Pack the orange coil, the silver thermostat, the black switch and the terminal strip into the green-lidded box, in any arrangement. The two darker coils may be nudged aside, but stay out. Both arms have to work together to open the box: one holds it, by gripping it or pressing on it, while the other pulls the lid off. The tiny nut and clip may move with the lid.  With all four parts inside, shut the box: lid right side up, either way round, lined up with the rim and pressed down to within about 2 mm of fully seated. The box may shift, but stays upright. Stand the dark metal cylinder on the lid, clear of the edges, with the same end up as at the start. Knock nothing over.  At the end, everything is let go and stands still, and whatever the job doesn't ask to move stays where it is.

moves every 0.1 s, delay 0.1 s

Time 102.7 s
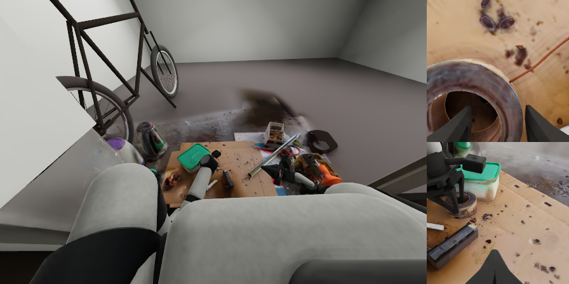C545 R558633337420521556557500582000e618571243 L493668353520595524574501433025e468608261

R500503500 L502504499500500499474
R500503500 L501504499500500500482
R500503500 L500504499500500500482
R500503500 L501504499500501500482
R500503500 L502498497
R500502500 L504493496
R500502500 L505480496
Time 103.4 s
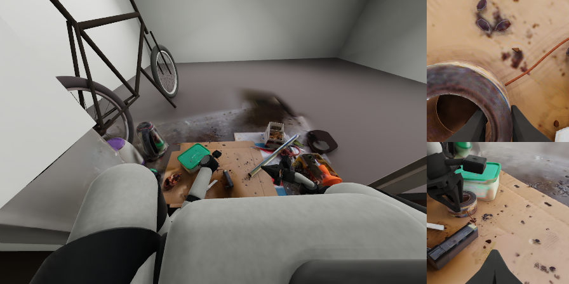C545 R558633337420521556557500582000e618571243 L493668352521595523574500433019e468608261

R500503500 L504468498
R500503500 L502455505
R500502500 L499449510503500500490
R500502500 L498458510
R500503500 L497469508
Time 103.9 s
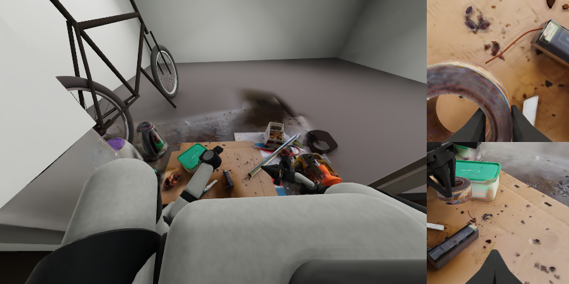C545 R558633337420521556557500582000e618571243 L495653349522595521574498433019e460605263

R500503500 L498484505e494497508
R500503500 L500492505e501501503
R500502500 L501497504
R500503500 L502498503
R500503500 L501497503
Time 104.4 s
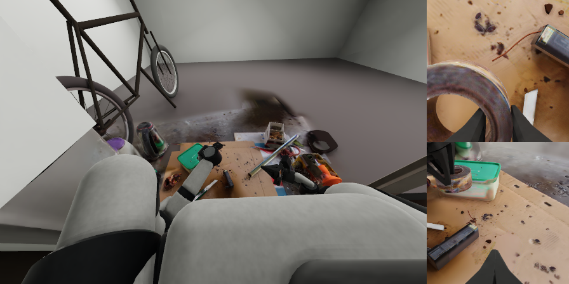C545 R558633337420521556557500582000e618571243 L494648350521595522574499433019e457603266

R500502500 L501497503
R500502500 L501497503
R500503500 L501498503
R500503500 L501499503
R500503500
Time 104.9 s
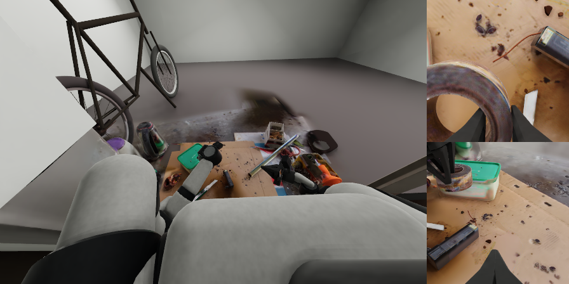C545 R558633337420521556557500582000e618571243 L495647350521595522574499433019e457603267

R500502500
R500502500
R500503500 L500502500
R500503500 L500502500
R500503500 L500503500
R500502500 L500503500
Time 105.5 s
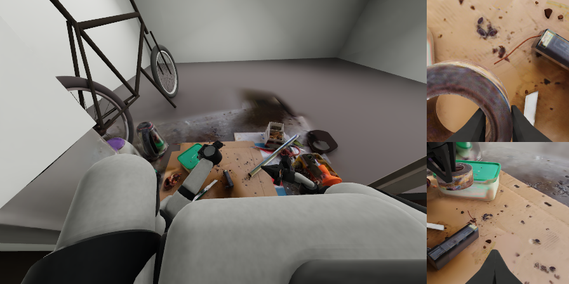C545 R558633337420521556557500582000e618571243 L495646351521595523574500433019e457602268

R500503500 L500503499
R500503500 L493503509
R500502500 L486503519
R500502500 L480503528
R500503500 L481502530
R500503500 L483502530
R500503500 L489502520
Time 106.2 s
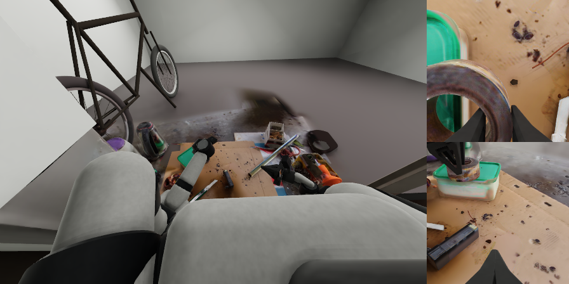C545 R558633337420521556557500582000e618571243 L485646363520595523575500434019e458601272

R500502500 L489501520
R500502500 L487503524
R500503500 L483502527
R500503500 L486500523
R500503500 L493504517
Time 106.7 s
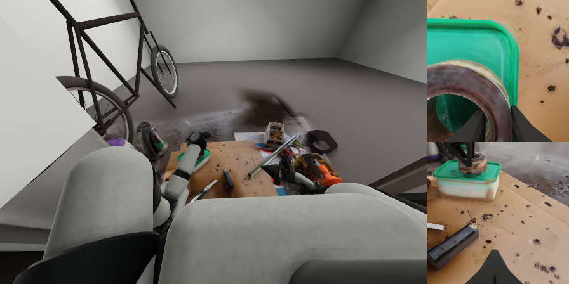C545 R558633337420521556557500582000e618571243 L477646373521595522575499433019e459598279

R500503500 L494509512
R500502500 L495511509
R500502500 L496509508
R500503500 L498504506
R500503500 L500505504
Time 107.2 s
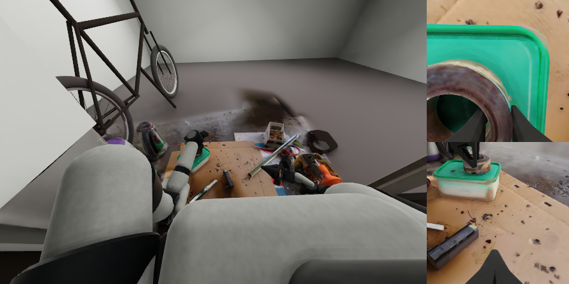C545 R558633337420521556557500582000e618571243 L474649377521595522575499433019e461597282

R500502500 L501508502
R500502500 L500510501
R500503500 L500509500
R500503500 L500510499
R500503500 L501510499
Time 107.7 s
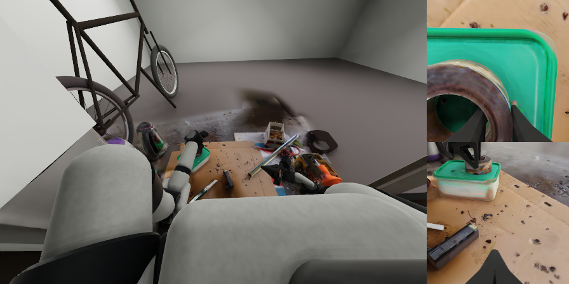C545 R558633337420521556557500582000e618571243 L474650378521595523574500433019e462597282

R500502500 L501510498
R500502500 L501510497
R500503500 L501509497
R500503500 L501509497
R500503500 L501509497
R500502500 L501509497
R500502500 L501507498
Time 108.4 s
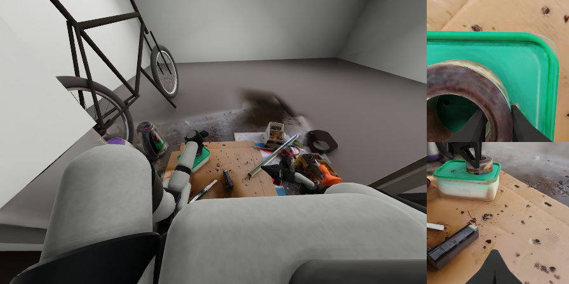C545 R558633337420521556557500582000e618571243 L474650379521595524574501433019e462597282

R500503500 L500507498
R500503500 L500506498
R500503500 L500506498
R500502500 L500506498
R500502500 L500506498
R500503500 L500506498
R500503500 L500506498
R500503500 L500506498
R500502500 L500506498
R500502500 L500506498
R500503500 L500504499
R500503500 L500502500
R500502500 L500503499499500500518
R500502500 L500504498499500500518
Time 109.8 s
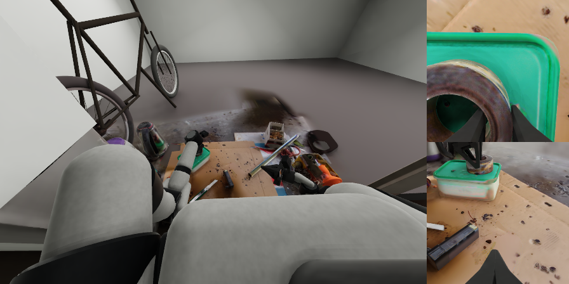C545 R558633337420521556557500582000e618571243 L475650379521595524574501433020e462597282

R500503500 L500504498499500500516
R500503500 L500502499
R500502500 L500502499
R500502500 L499503499
R500503500 L500503499
R500503500 L498494498
R500503500 L497486496
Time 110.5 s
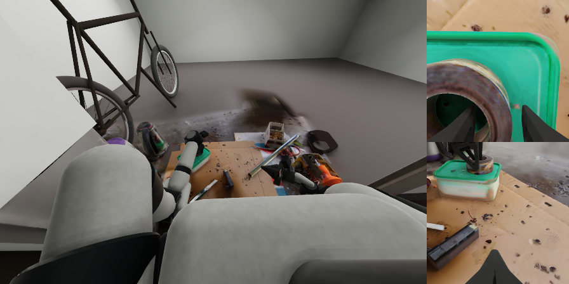C545 R558633337420521556557500582000e618571243 L475650378522595523574499433035e461596283

R500502500 L496470497
R500503500 L494458499
R500503500 L495459503
R500502500 L495469504e477483511
R500502500 L497487501e484490507
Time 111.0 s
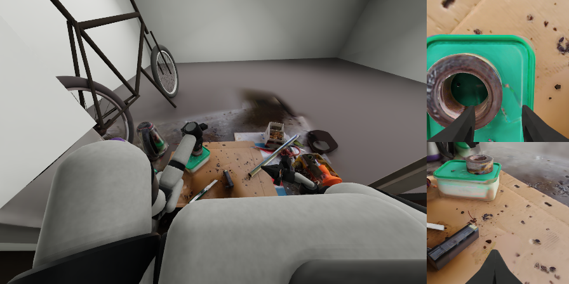C545 R558633337420521556557500582000e618571243 L475634377523595523574499432035e455593284

R500503500 L495497500
R500503500 L496501501
R500502500 L497502501
R500502500 L498502501
R500503500 L498502501
R500503500 L498502500
R500503500 L498502500
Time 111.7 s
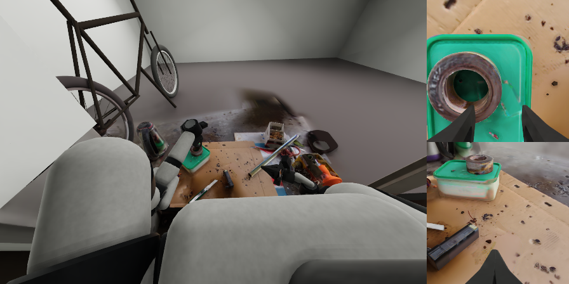C545 R558633337420521556557500582000e618571243 L474632377522595523574499432035e451590285

R500503500 L499502500
R500502500 L499502500
R500502500 L500502500
R500503500 L500502500
R500503500 L500503500
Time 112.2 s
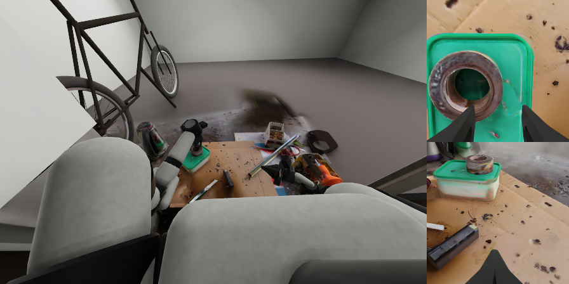C545 R558633337420521556557500582000e618571243 L474632377522595523574499432035e451590285

R500502500 L500503500
R500502500 L500503500
R500503500 L500503500
R500503500 L500503500
R500502500 L500502500
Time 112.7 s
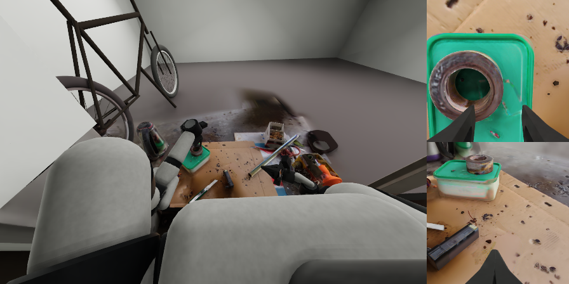C545 R558633337420521556557500582000e618571243 L474632377522595523574500433035e451590285

R500502500 L500502500
R500503500 L500503500
R500503500 L501503500
R500503500 L501503500
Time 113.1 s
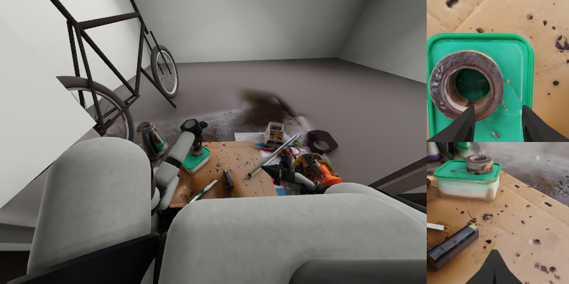C545 R558633337420521556557500582000e618571243 L474632377522595523574500433035e451590285

R500503500 L501502500
done
